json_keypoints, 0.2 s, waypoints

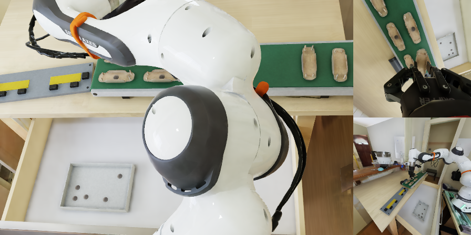R 621 -24 118, 0 1 -100, -75 67 0, 32. Camera -48 -193 848, 52 6 -85, -17 -97 -17
{"arm": {"points": [620.9, -25.0, 238.1, 640.9, -41.5, 118.0, 601.8, -6.7, 118.1]}}

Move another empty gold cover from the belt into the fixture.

{"arm": {"points": [648.9, 59.8, 235.2, 664.2, 52.4, 115.2, 632.6, 67.0, 115.3]}}
